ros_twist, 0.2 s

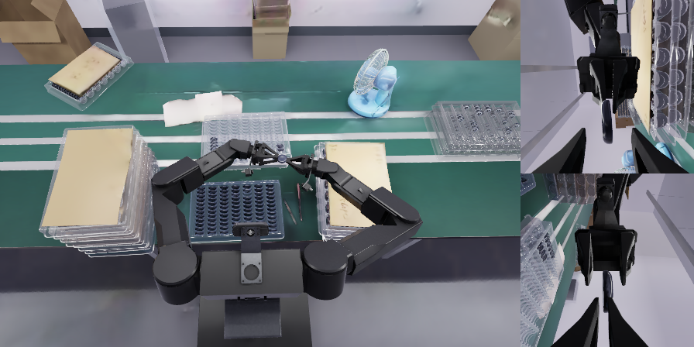R 456 -159 290, 31 95 -1, -7 3 100, 8. L 474 -104 290, -29 -96 1, 7 -3 -100, 38. Camera -145 -7 1360, 46 -3 -89, -4 -100 1

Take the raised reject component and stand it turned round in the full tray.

right_twist: {linear: {x: 0.000, y: 0.000, z: 0.000}, angular: {x: 0.00, y: 0.00, z: 0.00}}
right_gripper: {position: 0.003}
left_twist: {linear: {x: -0.008, y: -0.023, z: -0.001}, angular: {x: 0.00, y: 0.00, z: 0.00}}
left_gripper: {position: 0.038}
